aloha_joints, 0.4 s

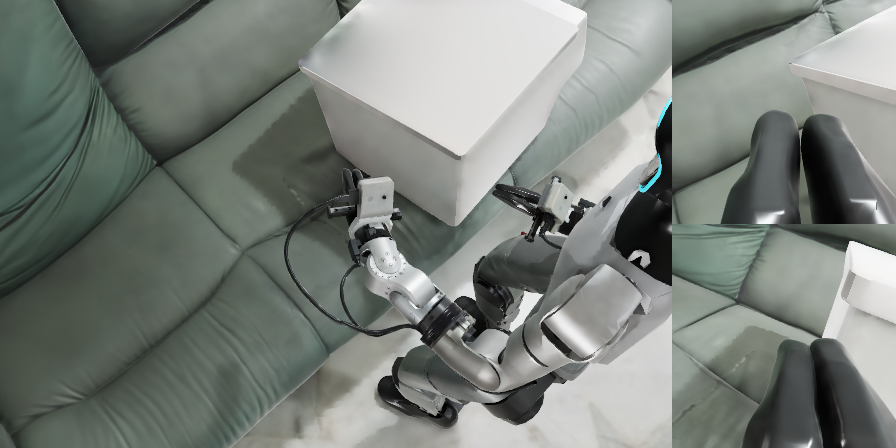R joints 35 -17 20 3 -18 -33 -15, 204 -80 762, 98 22 -5, 22 -95 23, 0. L joints -12 12 -3 6 -3 7 -32, 379 91 859, 81 -57 -17, -59 -78 -20, 0. Camera 47 502 1900, 26 -30 -92, -77 -64 -1
[-0.218, 0.205, -0.048, 0.104, -0.053, 0.124, -0.562, 0.00, 0.605, -0.292, 0.354, 0.049, -0.310, -0.568, -0.263, 0.00]

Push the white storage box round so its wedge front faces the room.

[-0.215, 0.202, -0.047, 0.108, -0.052, 0.117, -0.562, 0.53, 0.510, -0.302, 0.319, 0.132, -0.255, -0.539, -0.231, 0.00]
